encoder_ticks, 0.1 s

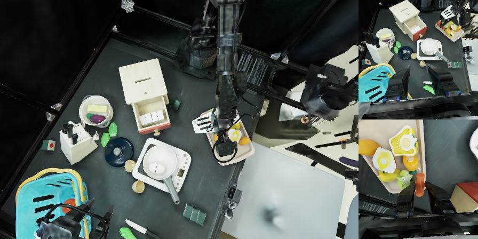R joints 28 5 30 -1 57 -8, -147 -197 43, 4 -7 -100, 79 61 -1, 25. L joints 4 -36 46 3 35 -4, 34 159 213, 7 -70 -71, -99 -11 1, 42. Camera -108 -1 700, 11 -24 -96, -91 -41 0
2362,2110,2394,2040,2701,1951,25,2092,1636,2577,2079,2445,2002,42

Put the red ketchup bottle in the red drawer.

2309,2041,2348,2048,2799,2014,10,2092,1636,2577,2079,2445,2002,42
